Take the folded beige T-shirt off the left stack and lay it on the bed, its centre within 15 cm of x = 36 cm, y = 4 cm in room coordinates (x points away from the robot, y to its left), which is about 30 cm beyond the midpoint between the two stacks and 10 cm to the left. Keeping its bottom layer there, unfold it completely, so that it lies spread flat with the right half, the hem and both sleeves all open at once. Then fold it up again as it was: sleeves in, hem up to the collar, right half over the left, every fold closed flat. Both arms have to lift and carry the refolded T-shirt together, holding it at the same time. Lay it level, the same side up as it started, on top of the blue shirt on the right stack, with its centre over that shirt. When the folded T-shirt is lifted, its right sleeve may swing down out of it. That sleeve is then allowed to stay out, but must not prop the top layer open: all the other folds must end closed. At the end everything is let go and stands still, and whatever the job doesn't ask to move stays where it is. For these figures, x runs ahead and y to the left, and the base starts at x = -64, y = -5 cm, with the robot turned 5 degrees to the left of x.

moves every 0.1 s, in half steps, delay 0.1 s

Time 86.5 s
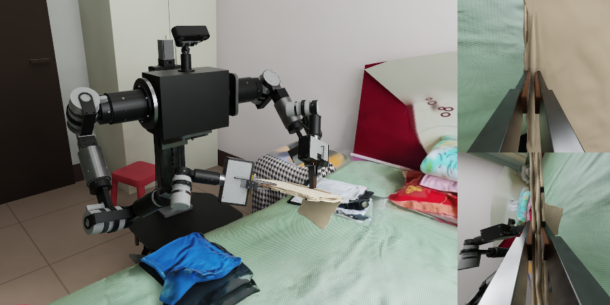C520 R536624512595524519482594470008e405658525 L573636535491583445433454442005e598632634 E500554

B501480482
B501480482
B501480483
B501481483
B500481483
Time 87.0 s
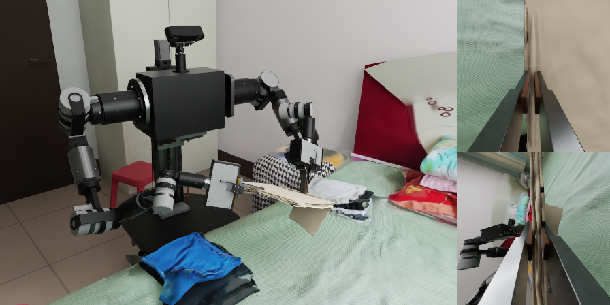C520 R526624505596524515481594470008e395658523 L563636526489583446430454445005e593632624 E500554

B500481482
B500481482
B500480482
B500480482
B500480482
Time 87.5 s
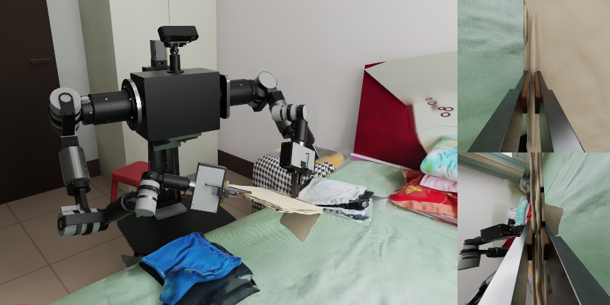C520 R515624498596524511480594471008e385658521 L554636518486583446428454448005e587632614 E500554

B500480482
B500480482
B501481483
B501481482
B501481483
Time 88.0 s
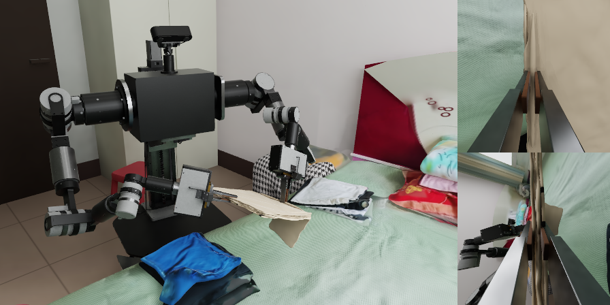C520 R504624491597524507479594472008e375658520 L543636510484583447426454451005e581632605 E500554

B500480482
B500480482
B500480482
B500480482
B500480482
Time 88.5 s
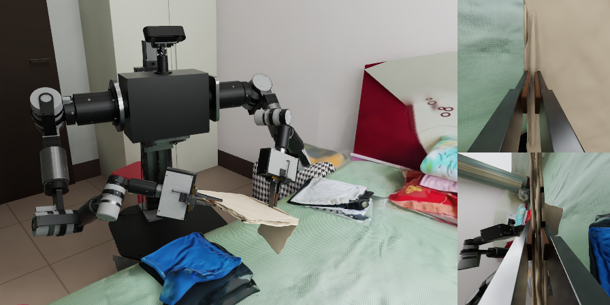C520 R493624485597524503478594473008e366658519 L533636502482583448424454454005e575632596 E500554

B500481482
B500485487
B500490492
B500495496
hold
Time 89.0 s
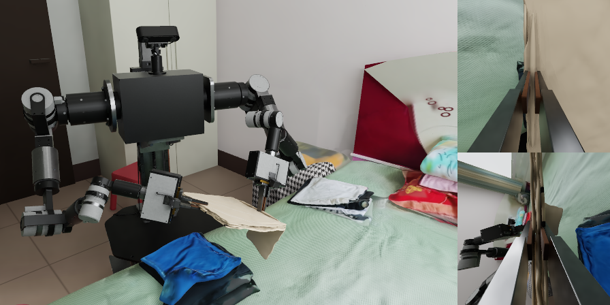C520 R485624481597524500477594474008e358658519 L525636497480583448423454456005e569632589 E500554

hold
hold
R490502502 L491500500501500498496
R481502502 L482502501
R444508503502498496493 L443504504501498498496
R407514505501498494493 L407506510502496496496
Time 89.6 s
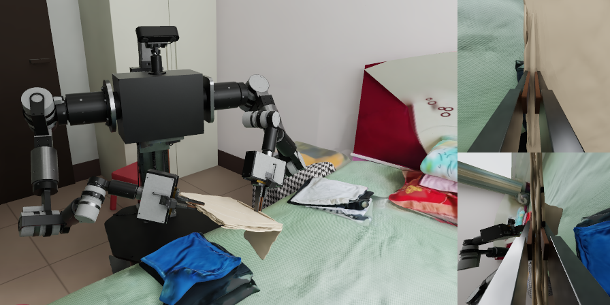C520 R478624482597523501478594474008e352661521 L519637497482584448422456455005e564632586 E500554

R389516506501498494493 L388506512501498494496
R380518506 L380506512501498494496
R378520505502498496493 L378506511500498496496
R378518505501498494493e417526550 L378506511500498496496
R398526510501498494493e434524556 L398514515502498496496
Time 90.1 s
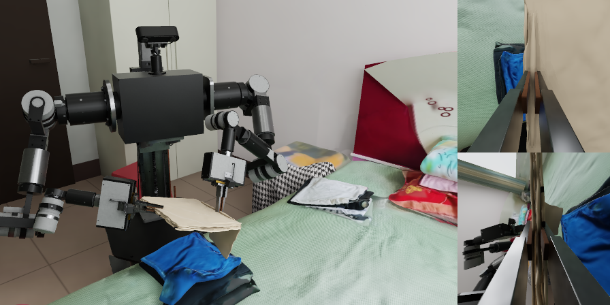C520 R443629484599517504485595474008e329668531 L484639501489585449421461453005e545633581 E500554

R419532513 L417522517502498496496
R471548520 L469542523
R520560524501500498493 L520558529
R539560531 L539562529
R547560533 L548560531e521564554
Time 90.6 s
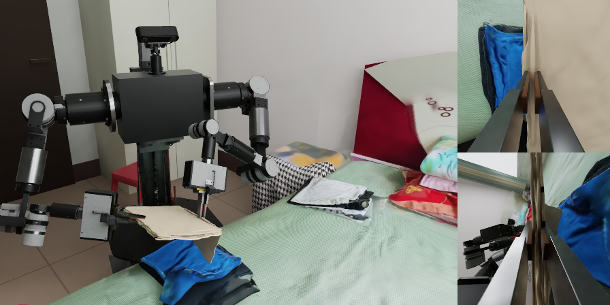C520 R440641489599515504487596474008e322673543 L481650507490585449421462452005e540639584 E500554

R543562531 L544564529e510568560
R538562528 L536566528
R528562522 L528564522
R519560516e520508538 L520564514e493550554
R511548510e518506528 L512550508e475544546
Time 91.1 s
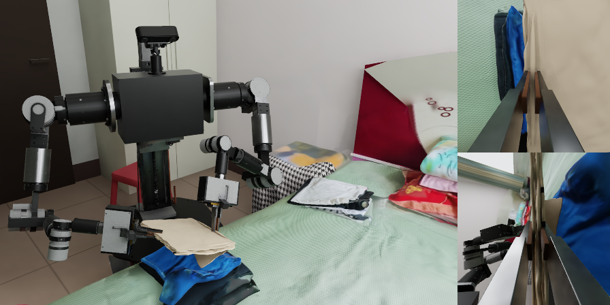C520 R450659495599515504487596474008e326676554 L490668513490585449421462452005e544653598 E500554

R506534505 L504538506
R504518502 L501520503
R501508503 L501508503e476514513
R499502502500498500540 L500504500e477512511
R500500500500498500540
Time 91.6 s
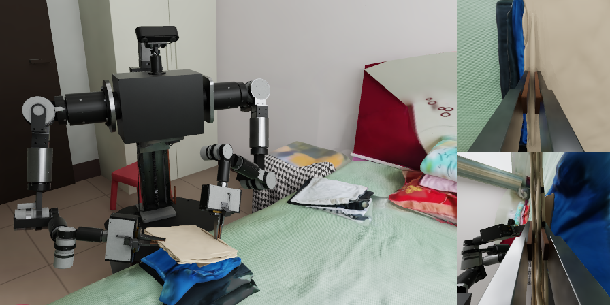C520 R450663496599515505487596474036e328676557 L491672513490585449421462452005e541658604 E500554

R501500498500500500526
R500502500500500500505
hold
hold
hold
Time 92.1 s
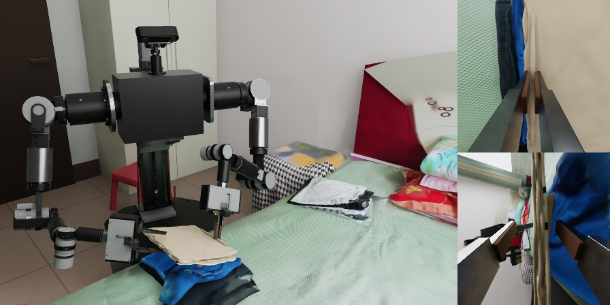C520 R450663496599515505487596474051e328676556 L491672513490585449421462452005e539658603 E500554

hold
R501506498494502508500 L500502500502498496496
R501514498489504515500 L500502500503498495496
R501526494478506527500 L496500498507498490496
R500536491471506539500 L496502498511498485496e459484474
R492530488473506534500 L497500497509498485496e456484475
R486524483478504527500 L496502498509496485496
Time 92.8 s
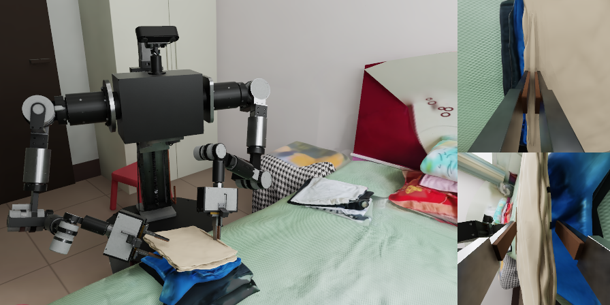C520 R450670494591541494460581457051e325675550 L490673513500589455419474448005e534655599 E500554

R475512477489502515493 L495502497512496484496
R467498471497502503493e485498493 L497502497512498484496
R473476478e494496489 L497500497509498486496
R482454487 L496500498509498486496
R484444486 L498500499507498490496
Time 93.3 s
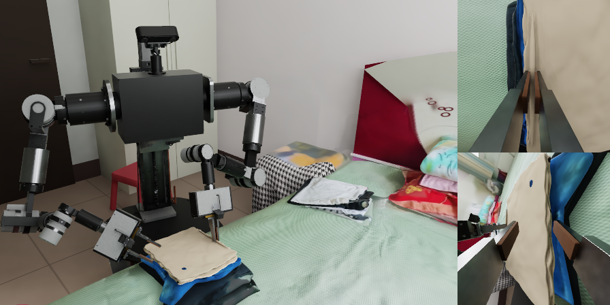C520 R443667489588547491455576454045e323673544 L490673513514592465418491444005e528649592 E500554

R484438486 L498500499503498495496
R483430485 L500500500502500496515
R481426484 L502500501501500498515
R486446487 L499482506500500500505
R493464490 L494466513
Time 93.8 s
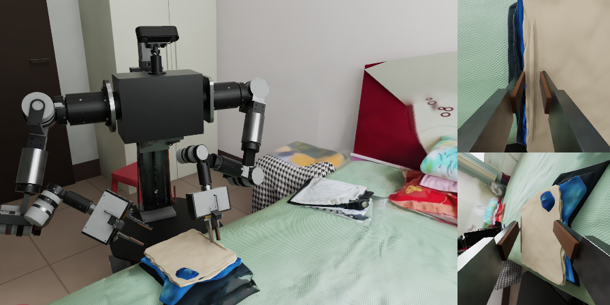C520 R439650485588547491455576454045e325670535 L489672513516593466418494444019e527647590 E500554

R497482497 L508446517496500505500
R498496499 L524430520492502507500
L541424521490504513500
L551420524488502516500
L539444516492502512500
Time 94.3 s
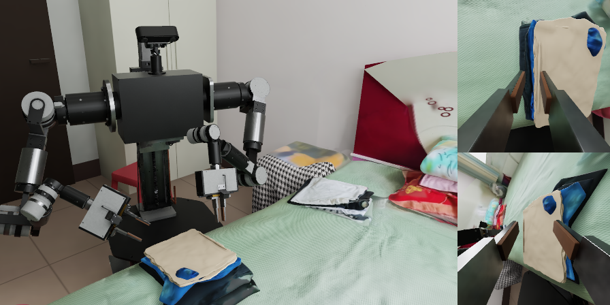C520 R438647485588547491455576454045e325669532 L497653519506591459418481446019e530647590 E500554

L524466509494502508500
L513484506
Le511494494
Le510494493
hold
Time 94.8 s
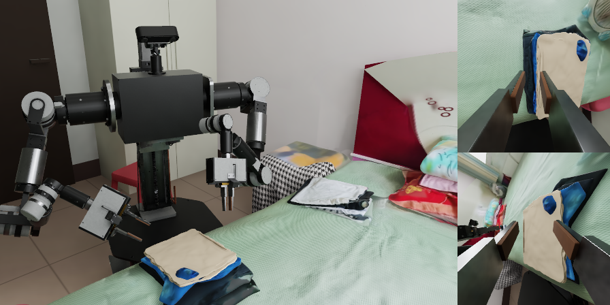C520 R438647485588547491455576454045e325669532 L500648520502590456418476447019e534647590 E500554

hold
hold
hold
hold
hold
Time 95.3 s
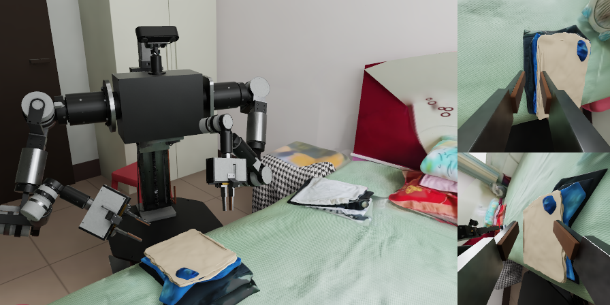C520 R438647485588547491455576454045e325669532 L500648520502590456418476447019e535647590 E500554

hold
hold
hold
hold
hold
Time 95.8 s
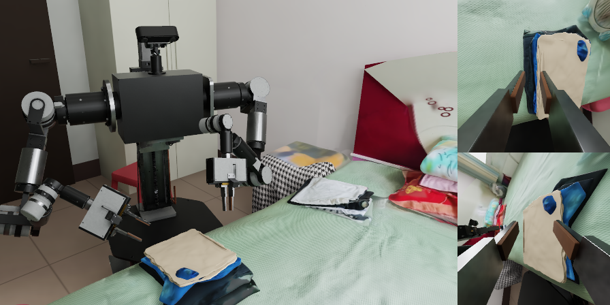C520 R438647485588547491455576454045e325669532 L500648520502590456418477447019e535647590 E500554

hold
hold
hold
hold
hold
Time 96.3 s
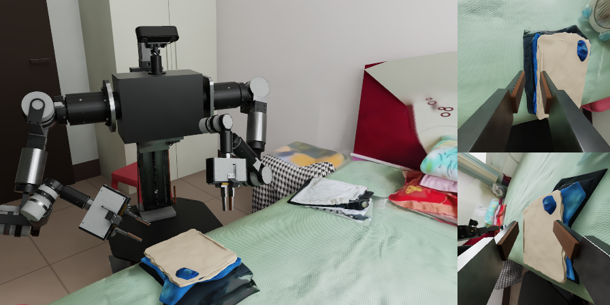C520 R438647485588547491455576454045e325669532 L500648520502590456418477447019e535647590 E500554

done
